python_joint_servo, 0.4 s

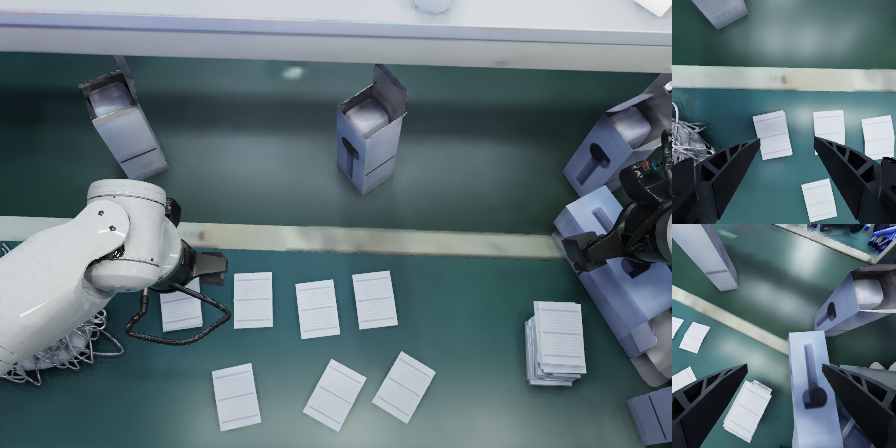R joints -28 -6 12 -88 57 44 31, 441 -439 192, 38 17 -91, 45 -89 2, 89. L joints 56 -60 -36 -98 -128 39 89, 394 103 83, 13 -2 -99, 3 -100 2, 76. Camera 129 -117 969, 37 2 -93, 4 -100 0
right.servo_j([-0.483, -0.101, 0.202, -1.529, 0.996, 0.765, 0.533])
right.gripper.move(0.089)
left.servo_j([0.985, -1.044, -0.634, -1.714, -2.234, 0.673, 1.549])
left.gripper.move(0.076)

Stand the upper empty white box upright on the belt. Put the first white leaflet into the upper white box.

right.servo_j([-0.443, -0.184, 0.170, -1.362, 0.785, 0.789, 0.746])
right.gripper.move(0.090)
left.servo_j([0.866, -1.198, -0.520, -1.490, -2.283, 0.619, 1.532])
left.gripper.move(0.075)
